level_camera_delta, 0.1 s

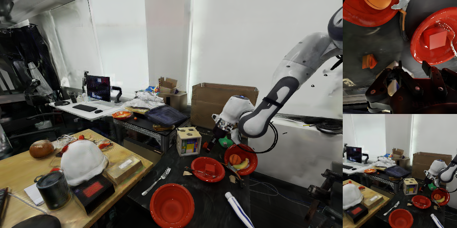R 229 462 618, -28 95 12, -55 -6 -83, 56. Camera 565, 0 36 93, 100 -1 0

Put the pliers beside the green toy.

R474489465503481502494
